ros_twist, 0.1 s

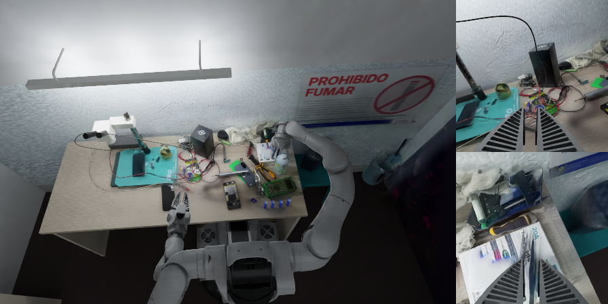R 674 -267 77, 33 -11 -94, -35 -94 -1, 21. L 370 271 184, 93 -2 -37, -13 -95 -28, 18. Camera -146 49 1367, 53 -1 -85, -6 -100 -2

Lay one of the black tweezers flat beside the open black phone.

right_twist: {linear: {x: 0.001, y: -0.007, z: -0.009}, angular: {x: 0.00, y: 0.00, z: 0.00}}
right_gripper: {position: 0.020}
left_twist: {linear: {x: 0.000, y: 0.000, z: 0.000}, angular: {x: 0.00, y: 0.00, z: 0.00}}
left_gripper: {position: 0.018}
